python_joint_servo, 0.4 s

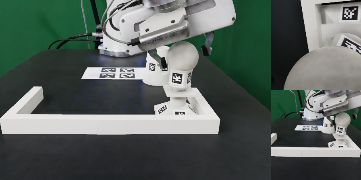R joints -14 31 21 -112 15 139 -135, 600 102 131, -7 34 -94, -16 -93 -33, 68. Camera 1078 -28 240, -93 8 -35, 8 100 2
arm.servo_j([-0.239, 0.547, 0.359, -1.957, 0.260, 2.418, -2.355])
arm.gripper.move(0.068)

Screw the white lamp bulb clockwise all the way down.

arm.servo_j([-0.058, 0.507, 0.223, -1.989, -0.164, 2.482, -2.356])
arm.gripper.move(0.066)
